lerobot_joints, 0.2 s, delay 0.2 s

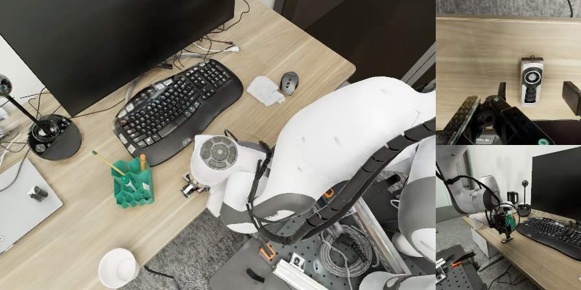R joints 14 30 0 -130 -25 173 32, 555 170 47, 23 2 -97, -11 99 0, 68. Camera 309 311 857, 34 -30 -89, -64 -77 1
{"j1.pos": 13.8, "j2.pos": 30.1, "j3.pos": 0.3, "j4.pos": -130.0, "j5.pos": -25.5, "j6.pos": 173.3, "j7.pos": 32.2, "grip.pos": 77}

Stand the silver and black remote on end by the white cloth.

{"j1.pos": 16.0, "j2.pos": 36.0, "j3.pos": -2.4, "j4.pos": -126.8, "j5.pos": -26.2, "j6.pos": 177.3, "j7.pos": 33.1, "grip.pos": 77}
